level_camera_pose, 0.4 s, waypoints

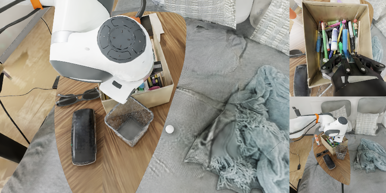R -17 577 357, 5 92 38, 97 -13 19, 17. Camera 648, 0 89 45, 100 0 0
R496644339505592538597487519017

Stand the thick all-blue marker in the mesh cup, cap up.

R495644340505592539597486519000
